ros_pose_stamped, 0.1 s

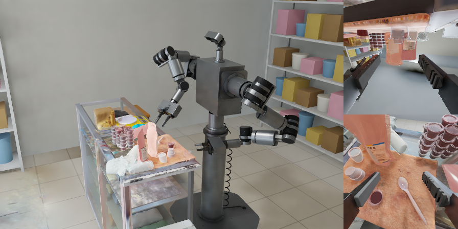R 387 -12 149, 67 27 -69, 37 -93 0, 61. L 225 208 57, 97 -24 -6, 24 97 0, 55. Camera 952 1736 877, -32 -88 -34, -94 35 0
right_pose: {position: {x: 0.3866, y: -0.0123, z: 0.1494}, orientation: {x: -0.903, y: -0.174, z: -0.386, w: 0.076}}
right_gripper: {position: 0.0607}
left_pose: {position: {x: 0.2253, y: 0.2075, z: 0.0570}, orientation: {x: 0.088, y: 0.722, z: -0.080, w: 0.681}}
left_gripper: {position: 0.0547}

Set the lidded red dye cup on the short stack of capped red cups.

right_pose: {position: {x: 0.3591, y: 0.0315, z: 0.1107}, orientation: {x: -0.857, y: -0.318, z: -0.380, w: 0.143}}
right_gripper: {position: 0.0591}
left_pose: {position: {x: 0.2254, y: 0.2077, z: 0.0568}, orientation: {x: 0.088, y: 0.722, z: -0.080, w: 0.681}}
left_gripper: {position: 0.0542}
